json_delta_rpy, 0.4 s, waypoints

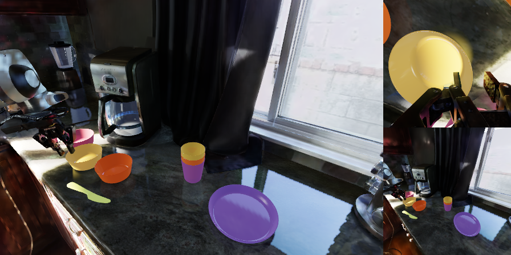R 382 327 58, 15 -15 -98, -69 69 -21, 36. Camera 209 -399 480, 68 56 -47, 64 -77 1

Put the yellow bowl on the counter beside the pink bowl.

{"arm": {"position": {"x": -12.7, "y": 11.3, "z": 75.2}, "rotation": {"roll": -0.1, "pitch": 0.2, "yaw": 0.0}, "grip": 0.41}}
